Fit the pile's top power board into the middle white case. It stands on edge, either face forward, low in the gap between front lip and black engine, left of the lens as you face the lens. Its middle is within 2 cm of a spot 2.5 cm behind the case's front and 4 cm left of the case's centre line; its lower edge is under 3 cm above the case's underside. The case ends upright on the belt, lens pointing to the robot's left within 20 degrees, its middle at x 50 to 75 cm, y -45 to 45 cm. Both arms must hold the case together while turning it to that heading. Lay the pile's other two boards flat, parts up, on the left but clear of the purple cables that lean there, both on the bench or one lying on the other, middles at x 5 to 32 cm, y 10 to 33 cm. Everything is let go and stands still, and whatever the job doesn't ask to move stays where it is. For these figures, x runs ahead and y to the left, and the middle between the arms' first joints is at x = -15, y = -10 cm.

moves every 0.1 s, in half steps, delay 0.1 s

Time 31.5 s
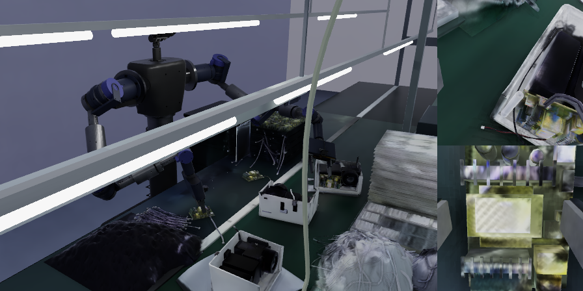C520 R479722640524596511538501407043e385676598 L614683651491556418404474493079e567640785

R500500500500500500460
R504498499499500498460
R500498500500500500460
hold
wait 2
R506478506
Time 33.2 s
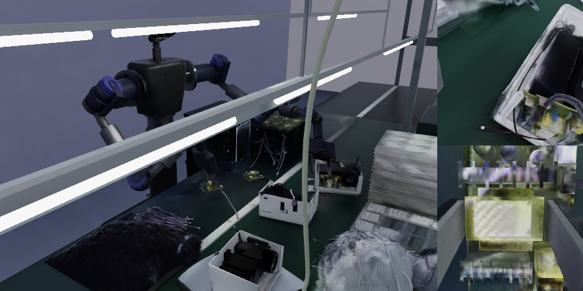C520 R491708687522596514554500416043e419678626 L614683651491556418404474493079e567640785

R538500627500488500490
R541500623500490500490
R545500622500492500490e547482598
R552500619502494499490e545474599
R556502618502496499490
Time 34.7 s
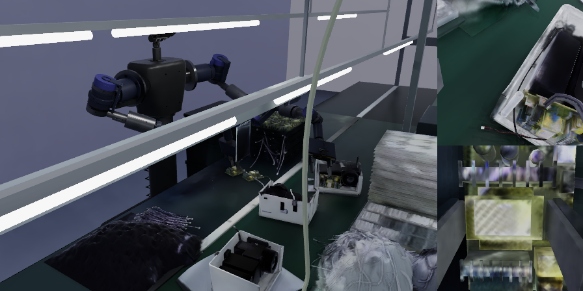C520 R522721756521596517562500421046e453652672 L614683651491556418404474493079e567640785

R502502499500500500512
hold
hold
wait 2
R496482495
R492464490
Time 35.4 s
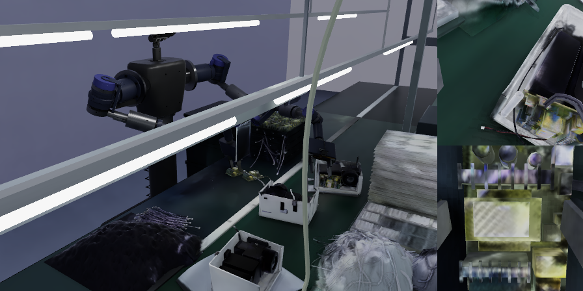C520 R522721755521596517562500422061e455649671 L614683651491556418404474493079e567640785

R499434484500502500506e499502496
R505408477500502500506e499498503
R521404480500500500518
R535408479500498500517
R531432485500500500510e510476516
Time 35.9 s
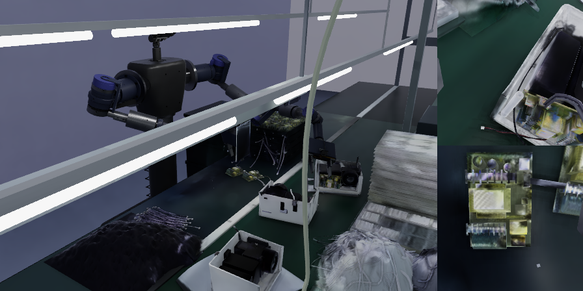C520 R525701751521596517562500421082e457647670 L614683651491556418404474493079e567640785

R519458489500500500506e499494522
R507482495
R502496499
hold
hold
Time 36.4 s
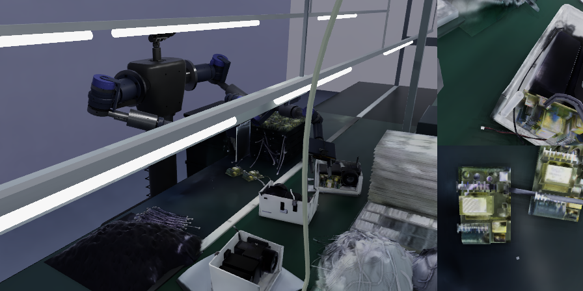C520 R529693748521596517562500421090e458643671 L614683651491556418404474493079e567640785

hold
hold
hold
hold
hold
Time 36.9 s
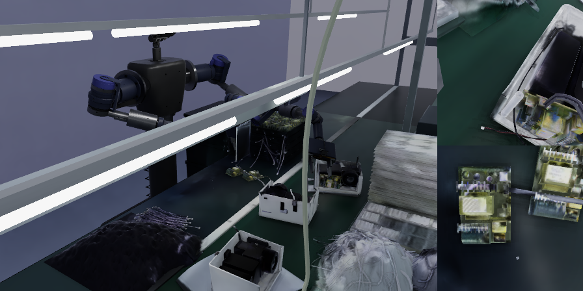C520 R529693748521596517562500421090e458643671 L614683651491556418404474493079e567640785

hold
hold
hold
hold
hold
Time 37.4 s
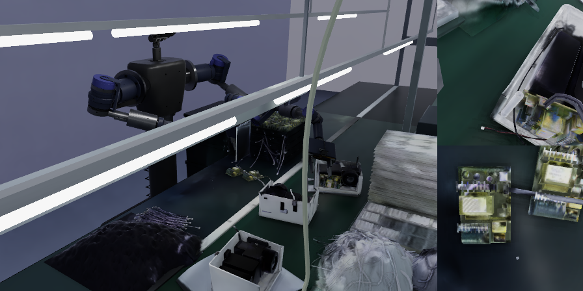C520 R529693748521596517562500421090e458643671 L614683651491556418404474493079e567640785

done
